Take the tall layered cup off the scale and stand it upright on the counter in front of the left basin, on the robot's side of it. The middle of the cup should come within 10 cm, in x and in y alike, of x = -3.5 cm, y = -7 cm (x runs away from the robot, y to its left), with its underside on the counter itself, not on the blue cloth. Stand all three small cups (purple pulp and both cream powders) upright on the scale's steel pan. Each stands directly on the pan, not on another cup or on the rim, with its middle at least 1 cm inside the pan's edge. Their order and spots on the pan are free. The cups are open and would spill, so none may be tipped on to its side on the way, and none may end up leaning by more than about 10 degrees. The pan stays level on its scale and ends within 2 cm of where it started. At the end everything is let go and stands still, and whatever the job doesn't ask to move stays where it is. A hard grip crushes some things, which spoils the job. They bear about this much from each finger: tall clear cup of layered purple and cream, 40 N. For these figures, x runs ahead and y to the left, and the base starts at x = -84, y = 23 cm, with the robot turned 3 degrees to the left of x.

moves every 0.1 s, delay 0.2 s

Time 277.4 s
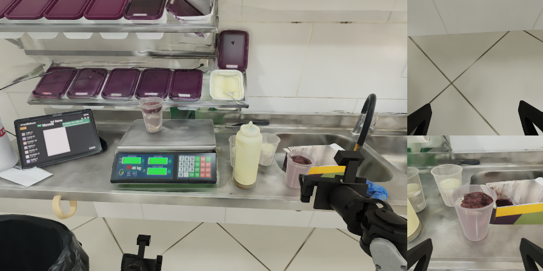C529 R571586354505526596600501495090e604646232 L441693361497564576599509496089e447657211 E500529

R503490524501500499500e520481524
R503496514
R500502509
R499502508
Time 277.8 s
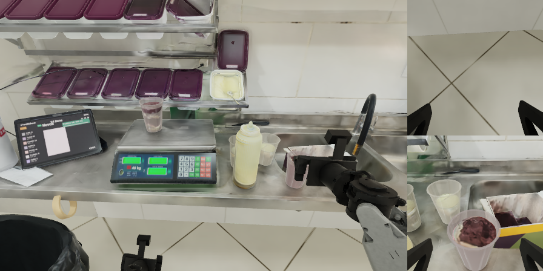C529 R571581365506525597600500494090e614638245 L441693361497564576599509496089e447657211 E500529

R500500508e512490506
R500499508e515488507
R502499507
R503498504
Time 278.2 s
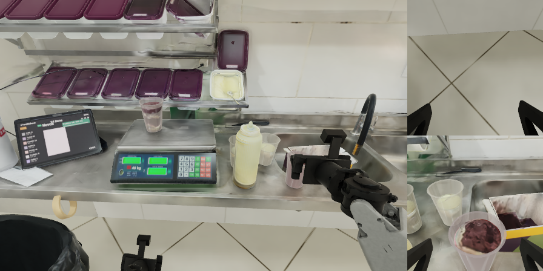C529 R570583368504526597600501496090e615637246 L441693361497564576599509496089e447657211 E500529

hold
hold
hold
R501510503
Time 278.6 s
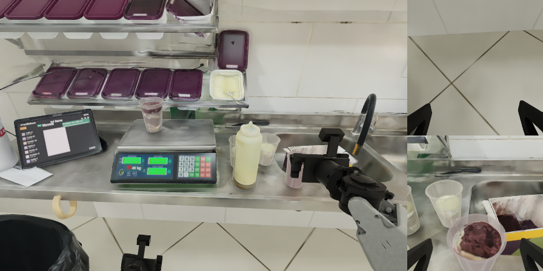C529 R570583370505526597600500495090e618634247 L441693361497564576599509496089e447657211 E500529

R502522505500499499500
R504531508
R504535508
R503521506
R501516507
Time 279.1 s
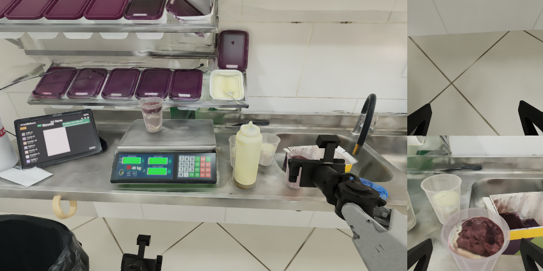C529 R571589372504525597600500496090e620634244 L441693361497564576599509496089e447657211 E500529

R501514510
R501514510
R502511508
R502505507
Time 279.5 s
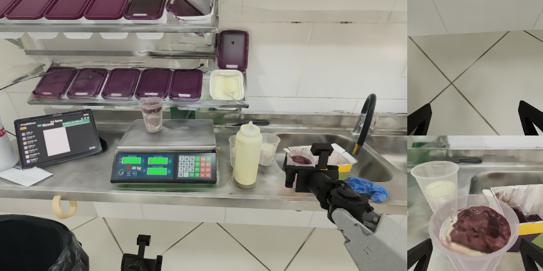C529 R571597375504526597600500496090e621634243 L441693361497564576599509496089e447657211 E500529

R501503508
R501502508
R501503508
R500503507
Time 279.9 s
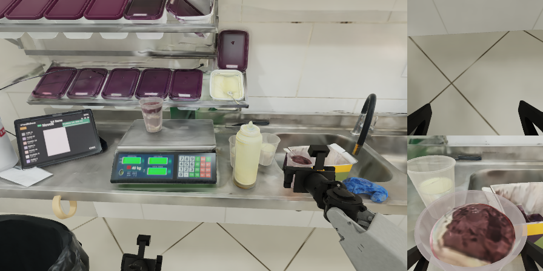C529 R572599378504526596600499496090e621634243 L441693361497564576599509496089e447657211 E500529

R500503507
R500501505
R499500502500500500495
R499499501500500500495
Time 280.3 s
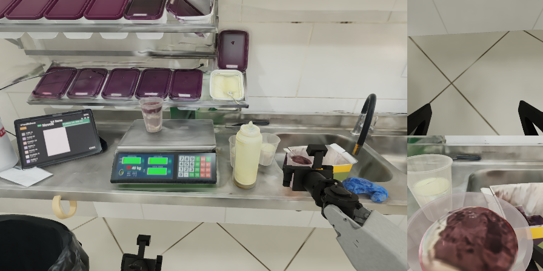C529 R573601381505526596600499496090e621634245 L441693361497564576599509496089e447657211 E500529

R498500500500500500492
R498500500500500500492
R498501500500500500492
R499500500500500500492
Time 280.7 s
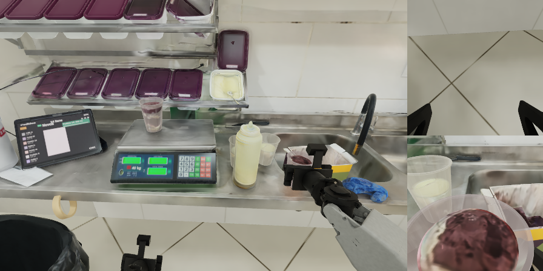C529 R572600381505526597600499496080e621634245 L441693361497564576599509496089e447657211 E500529

R500500500500500500492
R501500500500500500492
R501500500500500500492
R501500500500500500495
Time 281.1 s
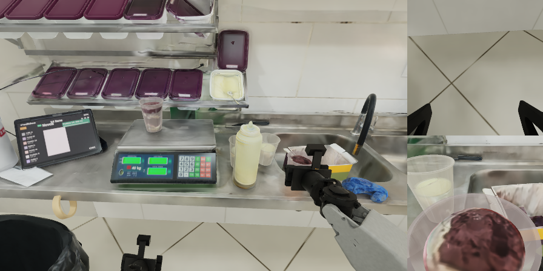C529 R572600381504526597600499496071e620634245 L441693361497564576599509496089e447657211 E500529

R501500500500500500495
R500501500500500500506
hold
hold
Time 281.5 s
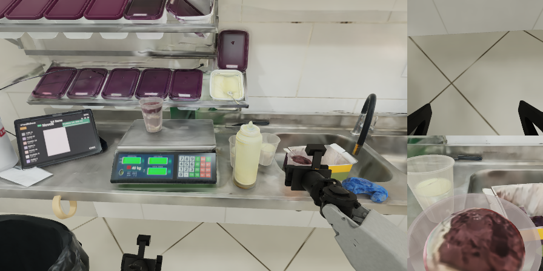C529 R572600381504526597600499496071e620634245 L441693361497564576599509496089e447657211 E500529

hold
R498485501
R495470502500498500500
R488452506501495501500
R484434509503494501500
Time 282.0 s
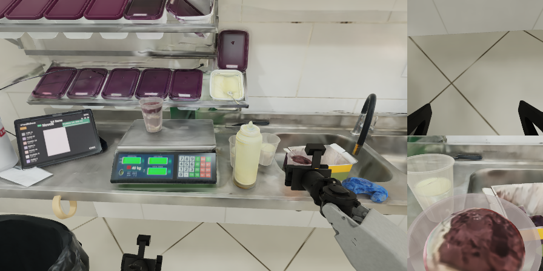C529 R571600381504528596600498496071e620633247 L441693361497564576599509496089e447657211 E500529

R482426512504493501500
R479427513504493501500e499470547
R478431514503493501500e502464547
R478431516503492500500e501460549
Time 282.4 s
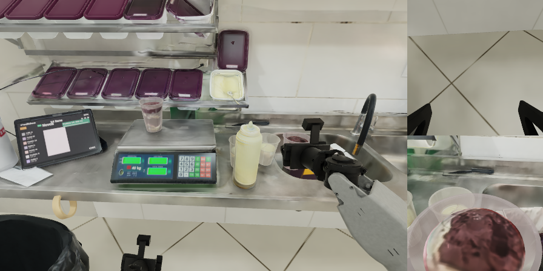C529 R564578385494528596600499507071e617627262 L441693361497564576599509496089e447657211 E500529

R473430520503492500500e495458551
R471426522503492501500e490455553
R459432525503492501500e482454554
R450435527503493501500e475453555
